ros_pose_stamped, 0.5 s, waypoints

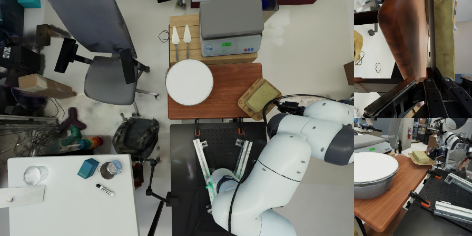R 448 -306 41, 48 85 -19, 14 14 98, 6. Camera 298 204 844, 8 8 -99, 0 -100 -8
pose: {position: {x: 0.4482, y: -0.3065, z: 0.0415}, orientation: {x: 0.216, y: 0.742, z: 0.618, w: 0.146}}
gripper: {position: 0.0056}

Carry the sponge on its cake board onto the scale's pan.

pose: {position: {x: 0.6095, y: -0.2689, z: 0.1458}, orientation: {x: 0.325, y: 0.706, z: 0.586, w: 0.229}}
gripper: {position: 0.0000}
